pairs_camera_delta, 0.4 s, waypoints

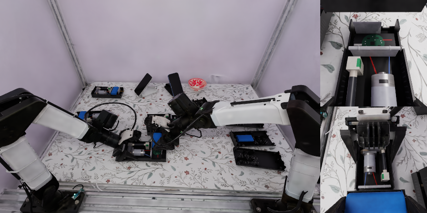R -12 133 656, -70 50 51, 6 -67 74, 73. L -104 192 714, 80 47 38, -4 67 -74, 84. Camera 643, -1 -74 -67

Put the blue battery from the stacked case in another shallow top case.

R: position x=+39 y=-13 z=-12 rotation rx=-0.2 ry=+0.0 rz=+0.0 grip=-17 | L: position x=-18 y=+24 z=+4 rotation rx=-3.3 ry=-4.6 rz=+2.9 grip=-14
